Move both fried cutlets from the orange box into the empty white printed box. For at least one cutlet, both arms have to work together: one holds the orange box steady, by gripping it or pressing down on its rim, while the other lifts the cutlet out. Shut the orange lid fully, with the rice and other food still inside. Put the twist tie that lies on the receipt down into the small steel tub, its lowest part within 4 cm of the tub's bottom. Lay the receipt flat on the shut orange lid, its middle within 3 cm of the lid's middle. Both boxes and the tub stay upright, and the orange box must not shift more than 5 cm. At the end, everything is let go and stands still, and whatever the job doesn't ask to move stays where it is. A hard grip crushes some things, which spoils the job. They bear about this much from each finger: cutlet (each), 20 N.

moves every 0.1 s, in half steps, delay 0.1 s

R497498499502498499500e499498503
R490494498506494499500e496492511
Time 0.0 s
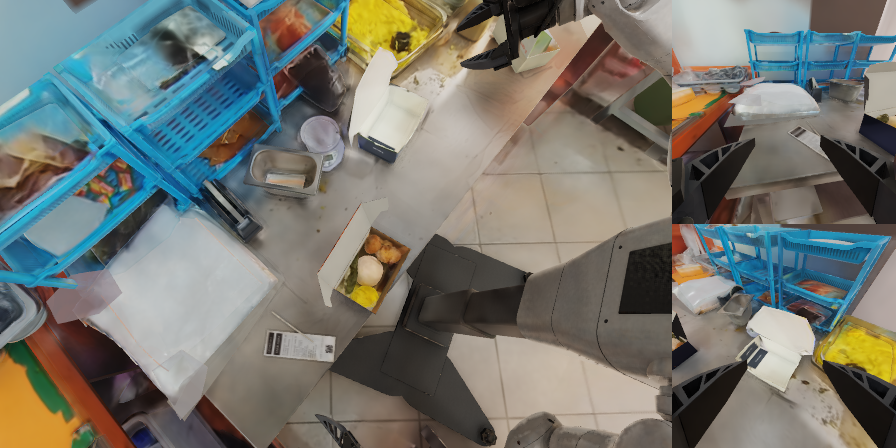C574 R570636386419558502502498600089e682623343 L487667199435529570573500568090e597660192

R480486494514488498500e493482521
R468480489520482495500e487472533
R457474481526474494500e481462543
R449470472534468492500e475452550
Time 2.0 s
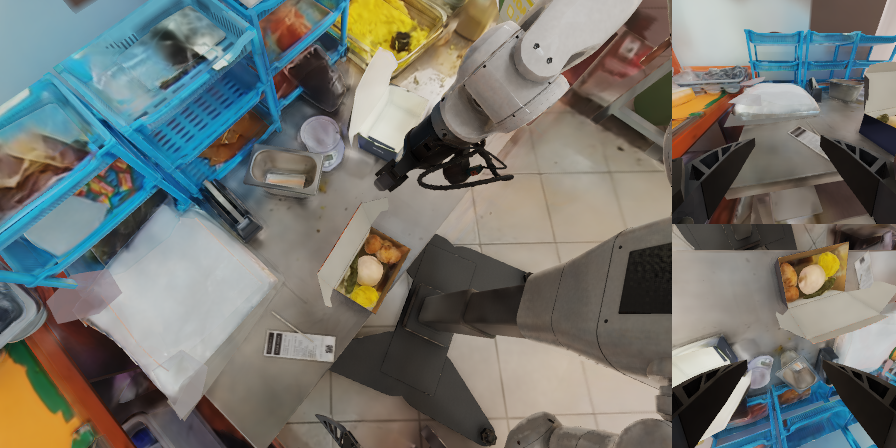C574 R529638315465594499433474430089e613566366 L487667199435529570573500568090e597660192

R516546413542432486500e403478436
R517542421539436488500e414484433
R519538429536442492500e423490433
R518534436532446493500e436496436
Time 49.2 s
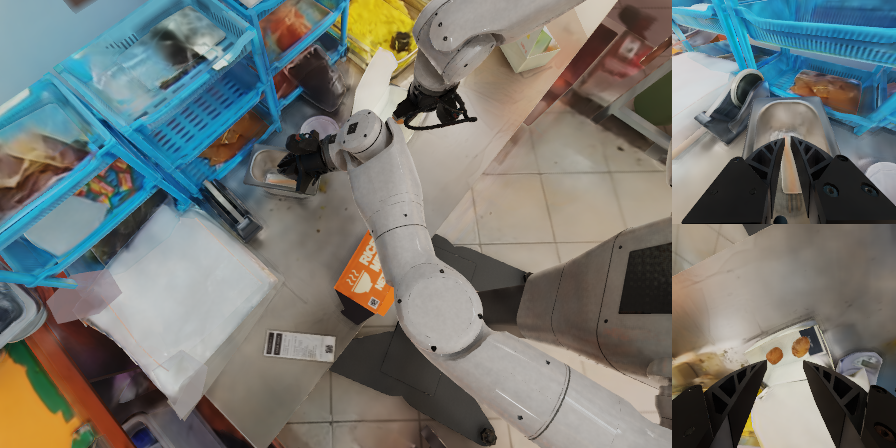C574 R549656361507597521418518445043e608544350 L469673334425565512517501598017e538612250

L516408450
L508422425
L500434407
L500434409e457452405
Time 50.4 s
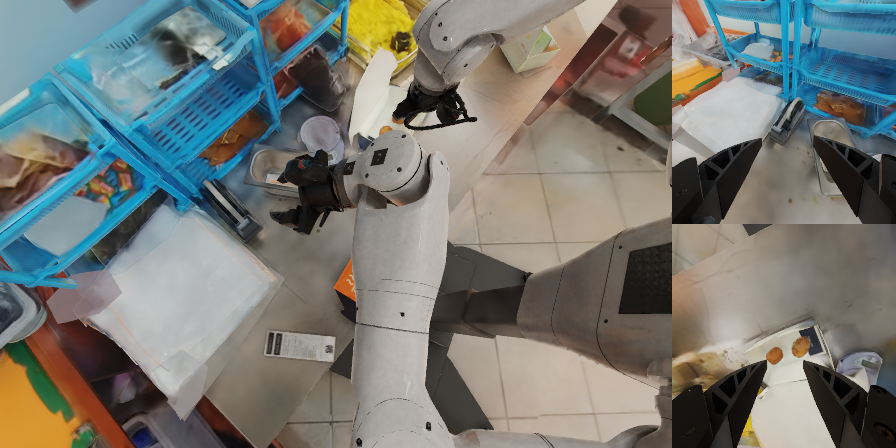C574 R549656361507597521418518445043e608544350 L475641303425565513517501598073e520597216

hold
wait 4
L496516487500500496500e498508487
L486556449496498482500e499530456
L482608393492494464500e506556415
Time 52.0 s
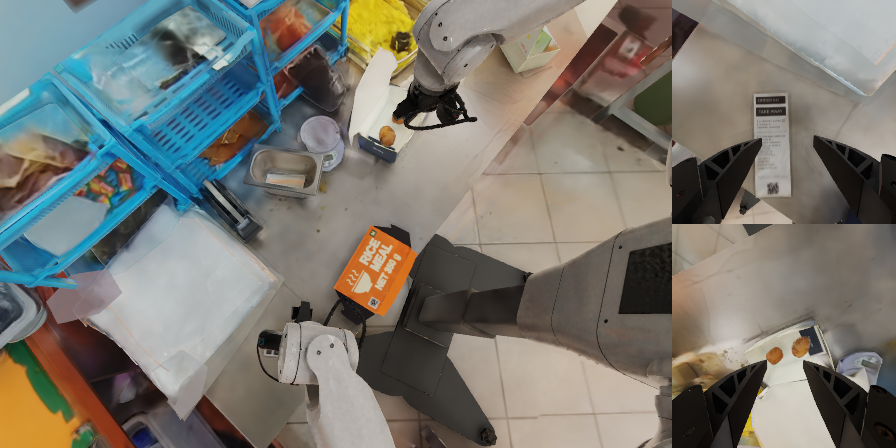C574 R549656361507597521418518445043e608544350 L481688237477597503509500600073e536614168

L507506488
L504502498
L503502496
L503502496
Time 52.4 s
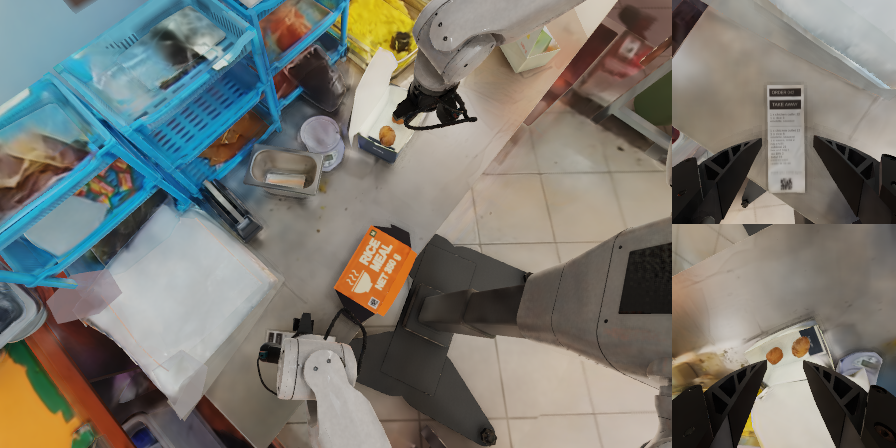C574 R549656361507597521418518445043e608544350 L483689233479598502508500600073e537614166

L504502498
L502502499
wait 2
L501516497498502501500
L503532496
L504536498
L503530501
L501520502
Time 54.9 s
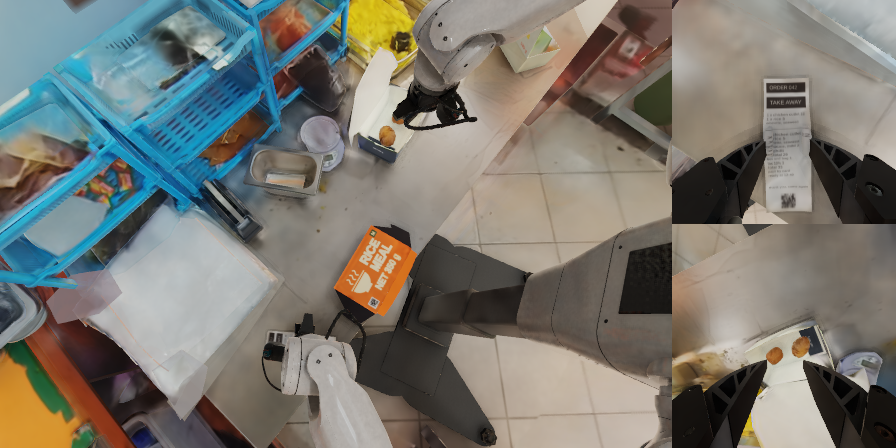C574 R549656361507597521418518445043e608544350 L483696233479598502509500600052e537614166

L502502499498500501506
hold
hold
hold
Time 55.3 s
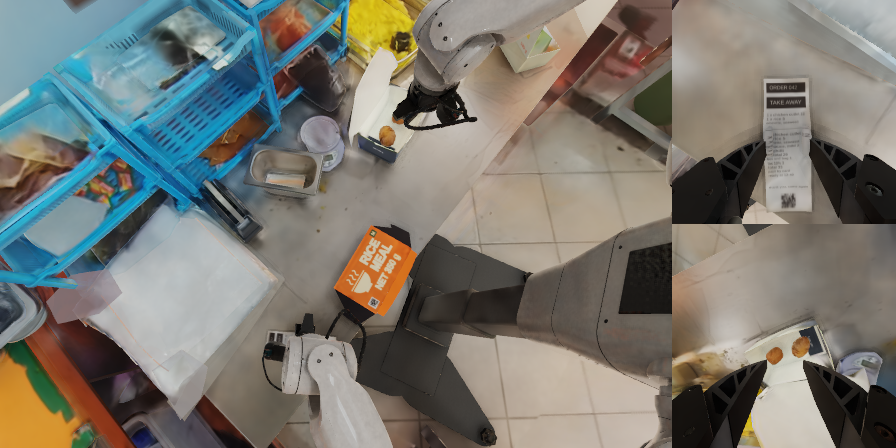C574 R549656361507597521418518445043e608544350 L483696233479598502509500600052e537614166

L521464499499508498500
L542424500499518498500
L553410514502528504500
L564420527503534505500
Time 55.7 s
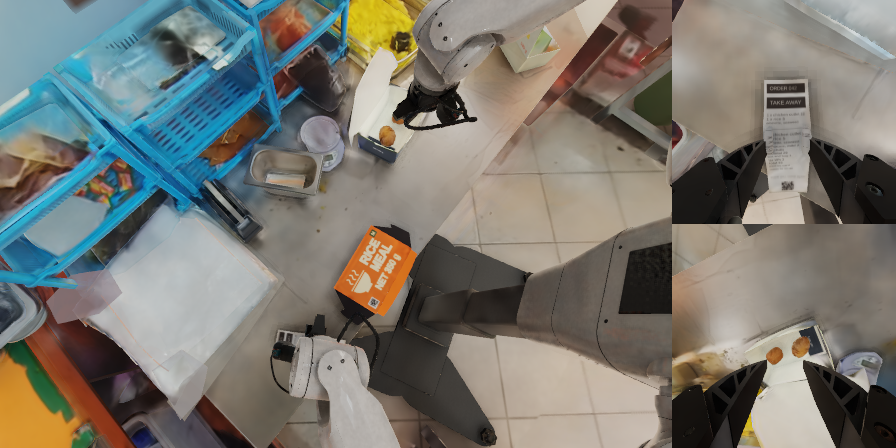C574 R549656361507597521418518445043e608544350 L490688233481598502518501598052e538611163

L563430552502538504500
L547428570502538504500
L531426592504540503500e458476542
L521426599504540503500e449468556
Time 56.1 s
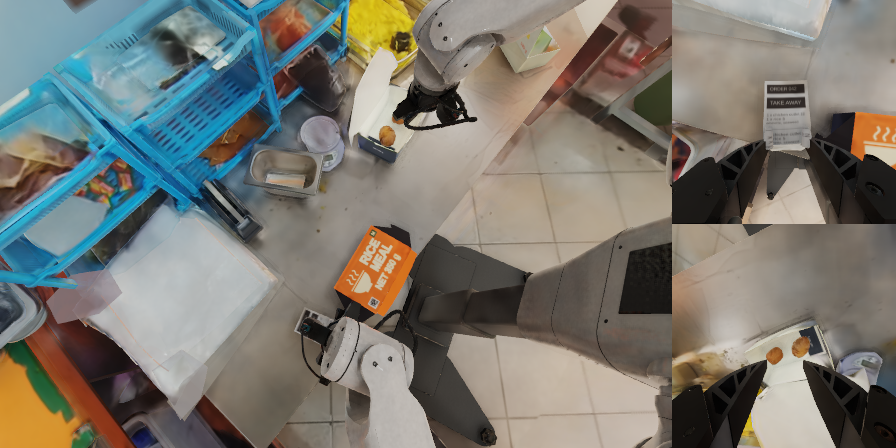C574 R549656361507597521418518445043e608544350 L503676243483598507543501590052e537607164

L505422602503538505500
L497424604503538505500
L497428604502538504500
L498428606504538503500e458442583
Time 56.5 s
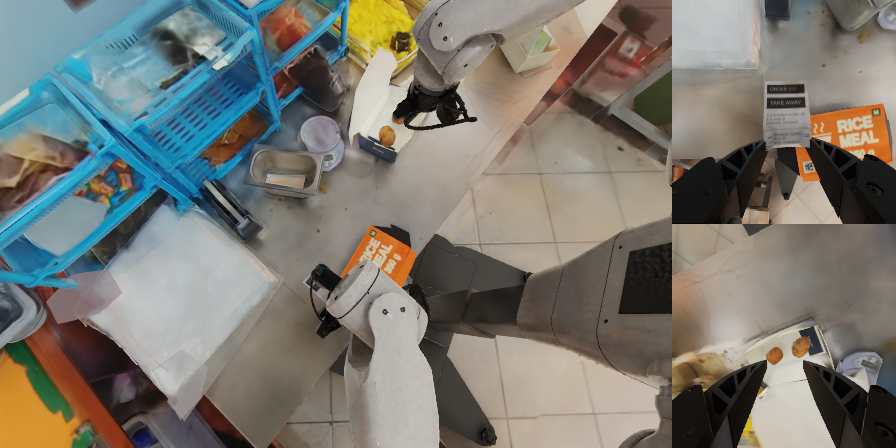C574 R549656361507597521418518445043e608544350 L506663262486598512566501575052e528602176

L496452566504522503500e474450548
L488472521501506506500
L493492503
L497494504
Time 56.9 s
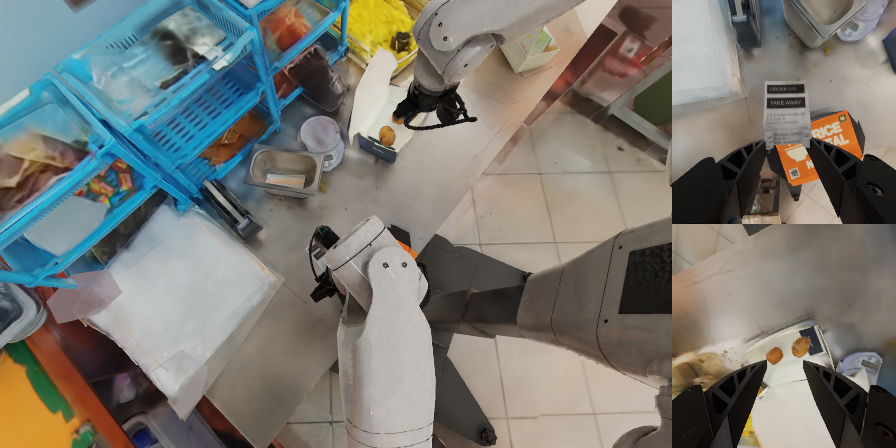C574 R549656361507597521418518445043e608544350 L506656272487598515575500566052e523596185

L497494504
L496494502
L497496504
L499496503
hold
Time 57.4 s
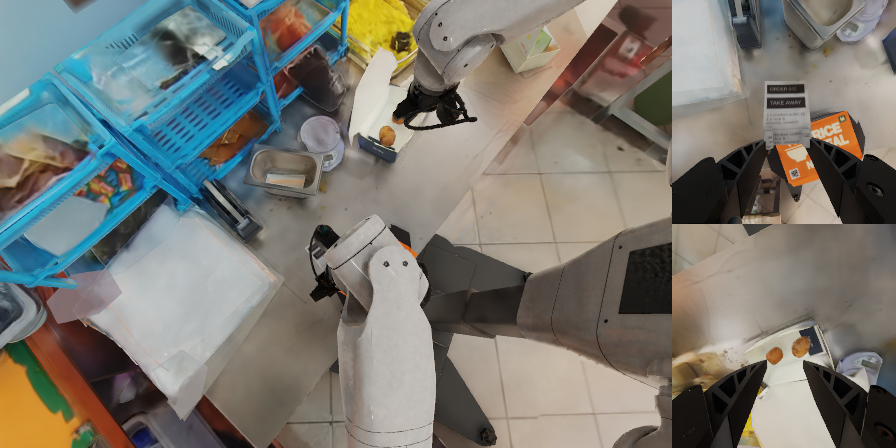C574 R549656361507597521418518445043e608544350 L506656273486598515576501566052e523596185

hold
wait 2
L509508500500516500500
L519516502499534498500
L525524501499540498500
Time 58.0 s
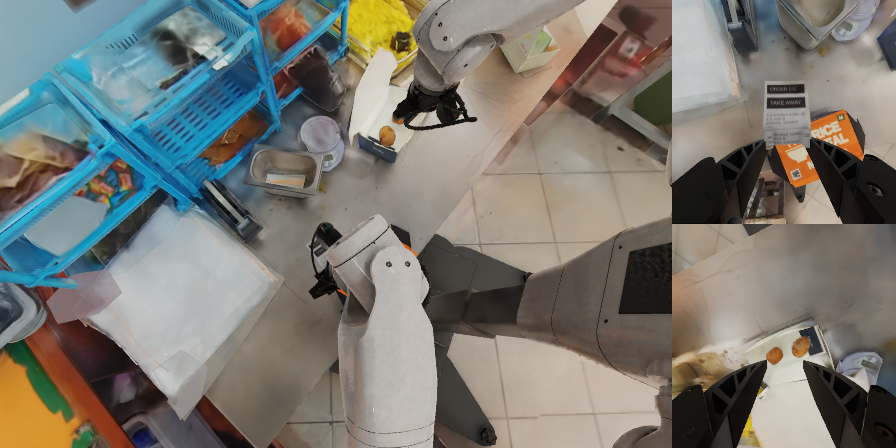C574 R549656361507597521418518445043e608544350 L507656274488598517581500559052e523594185

L520520499498538501500
L513514494497542504500e510368511
L514516493497544504500e510402515
L520520490496546502500e507440514
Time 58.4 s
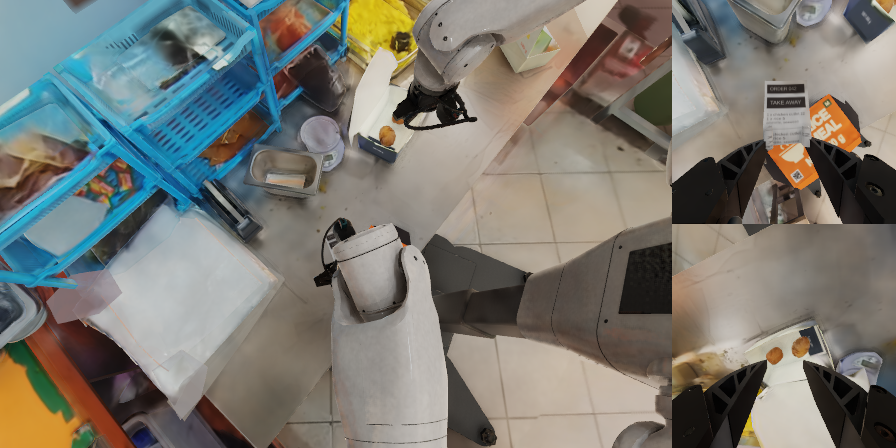C574 R549656361507597521418518445043e608544350 L511660276493597521594499535052e524579185

L525526488494542501500
L524524495496540502500
L528524502499540498500
L529526500499538498500e501474524
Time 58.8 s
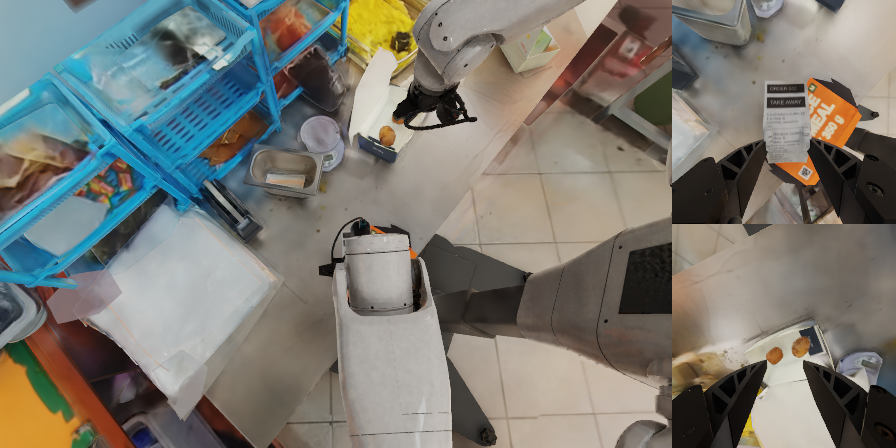C574 R549656361507597521418518445043e608544350 L516664275499598521600501504052e524572188

L525526501497538499500e502458532
L519520498496540502500
L518520500498540501500
L521522499498538501500e503474534
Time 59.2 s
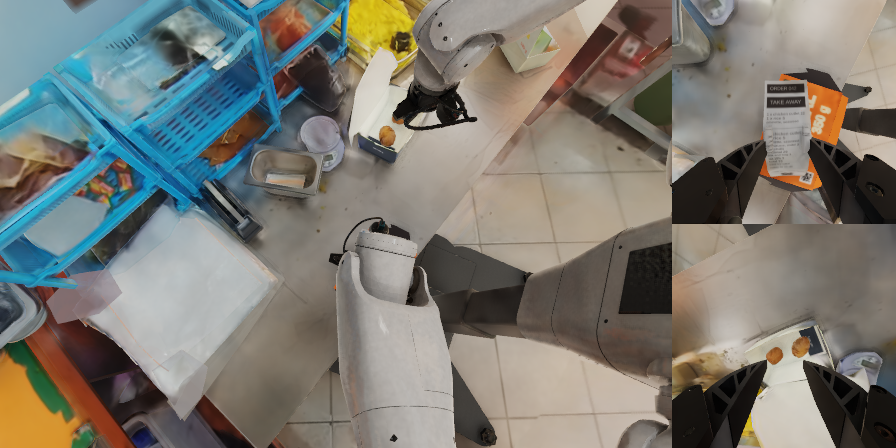C574 R549656361507597521418518445043e608544350 L521669276506598520597500475052e524568193

L522524500498538501500e502474537
L516528497496534502500
L513534498498528501500
L508532498499514498500
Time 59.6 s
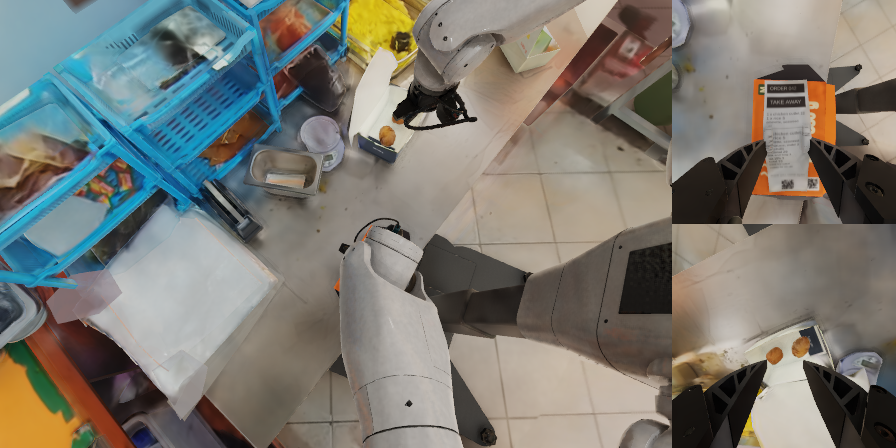C574 R549656361507597521418518445043e608544350 L525673277510598518588500453052e524564198

L505530496
L500518496498500501519
L503510496498500501519
L503504496497500499512
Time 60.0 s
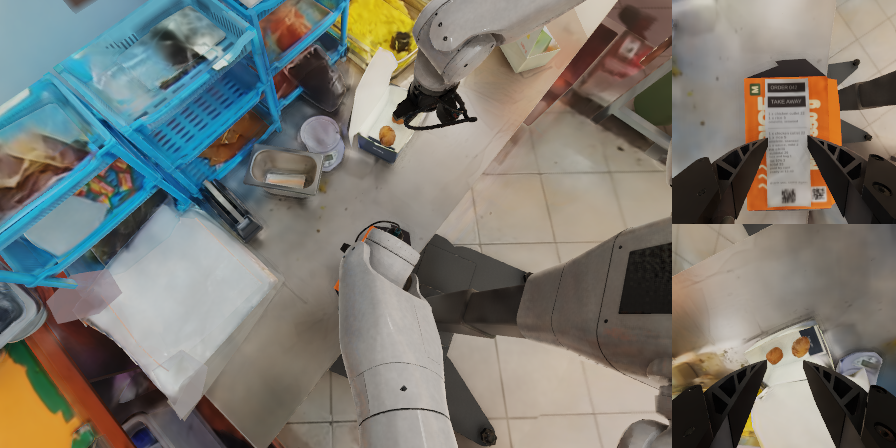C574 R549656361507597521418518445043e608544350 L526677277510598518585500448063e523566201

L503504496
L501504497
L501504497
hold
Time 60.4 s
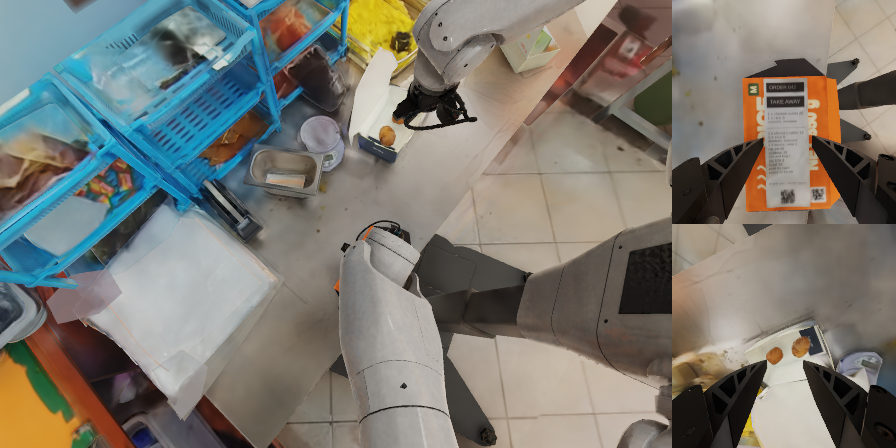C574 R549656361507597521418518445043e608544350 L526678277511598517585500448069e524566201

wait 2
L505464493500496500500
L510426489500492500500
L520418482504482503500
L530434470504472503500
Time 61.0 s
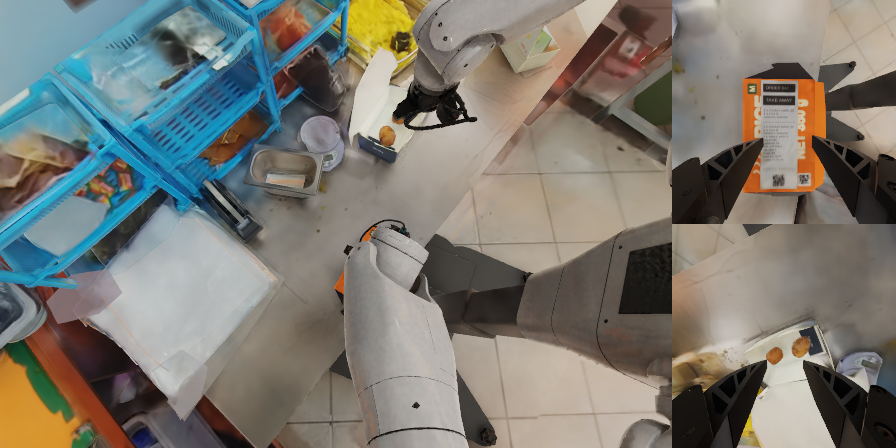C574 R549656361507597521418518445043e608544350 L528670274510598516588499453069e526563196

L543448459503470501500
L539452461503470501500
L541454460503470501500e538470442
L542454462504470500500e544460448
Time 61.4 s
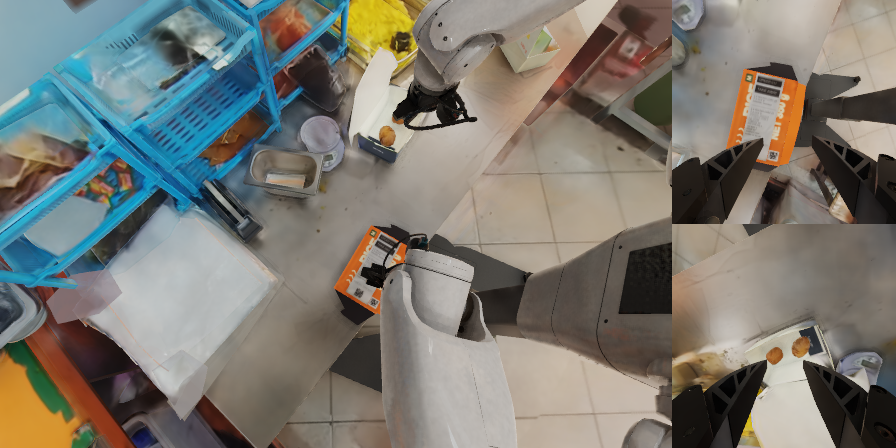C574 R549656361507597521418518445043e608544350 L536660266506598518596499474069e530561183

L519468475502484504500
L501486493
L498496501
hold
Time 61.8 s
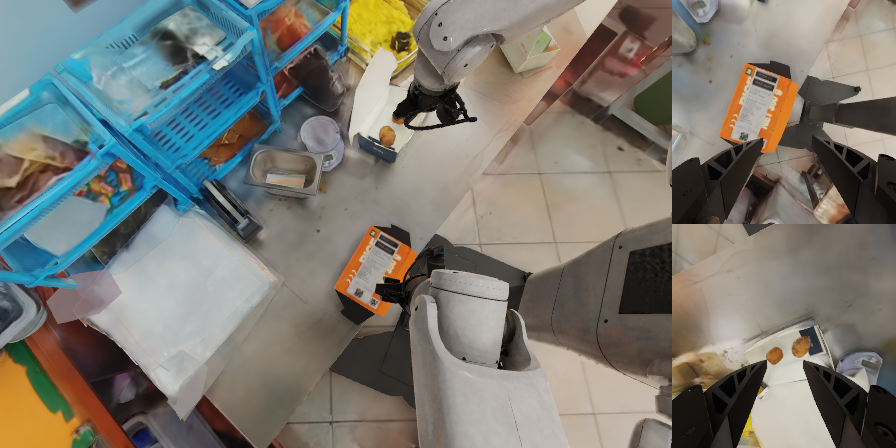C574 R549656361507597521418518445043e608544350 L539656262503598520599500483069e535556178

hold
hold
hold
hold
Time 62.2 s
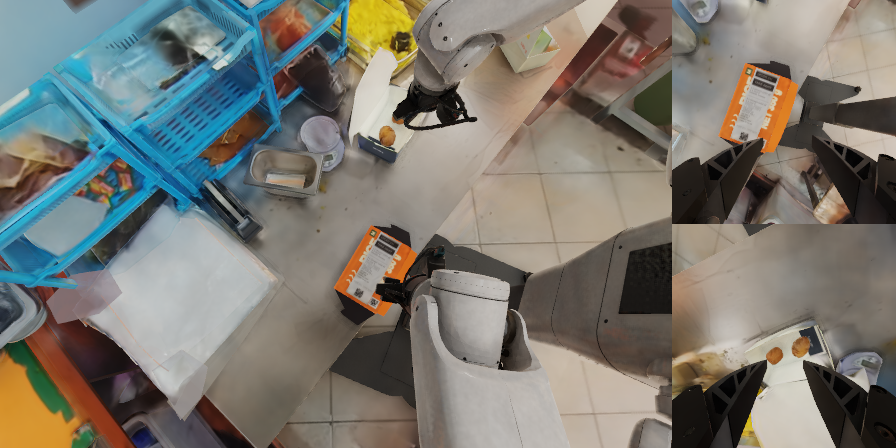C574 R549656361507597521418518445043e608544350 L540656262503598520599500483070e535556178

hold
hold
hold
hold
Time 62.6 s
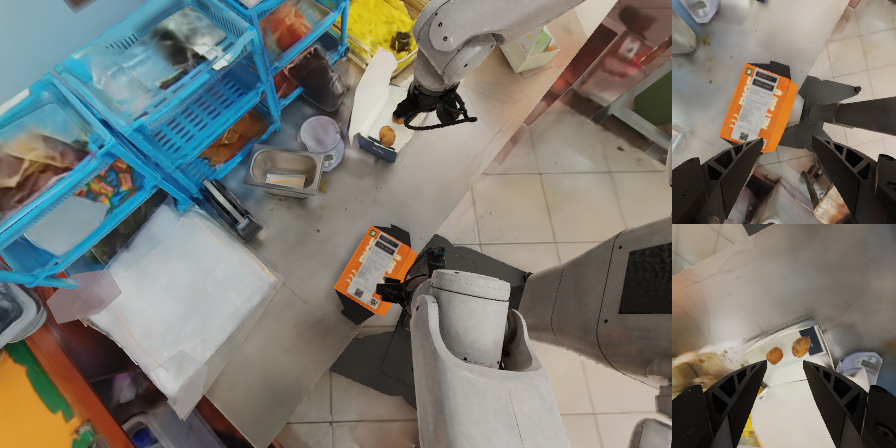C574 R549656361507597521418518445043e608544350 L540656262503598520599500483070e535556178

hold
hold
hold
hold
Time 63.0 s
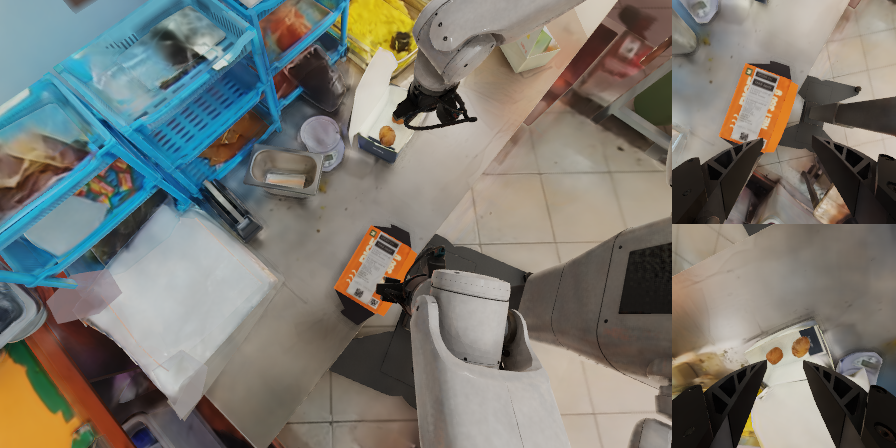C574 R549656361507597521418518445043e608544350 L540655262503598520599500483070e535556178

done
